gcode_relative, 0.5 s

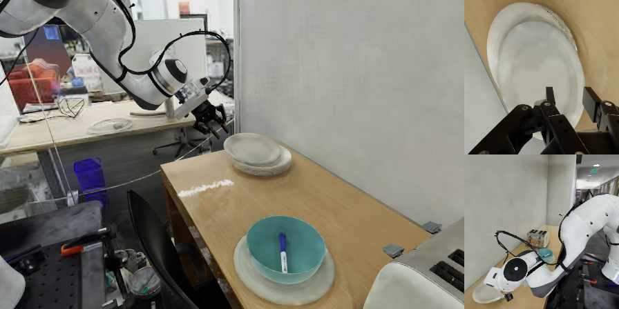R 643 400 126, 52 -30 -80, -69 42 -60, 38. Camera 266 -456 514, 39 80 -46, 90 -44 -1

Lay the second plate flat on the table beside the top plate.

G91 G1 X4.0 Y18.1 Z-31.3 A-5.0 B-13.9 C-0.2 S38.3
